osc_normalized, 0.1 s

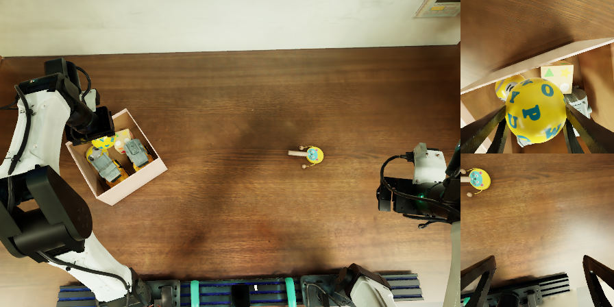R 193 -353 196, 26 -14 -96, -15 -98 10, 95. L 396 356 113, 11 4 -99, 28 -96 0, 55. Camera 71 25 792, 36 -1 -93, -3 -100 0

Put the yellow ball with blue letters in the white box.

[0.000, 0.000, 0.000, 0.000, 0.000, 0.000, -1.00, 0.000, 0.000, -0.007, 0.001, 0.007, -0.006, -0.57]
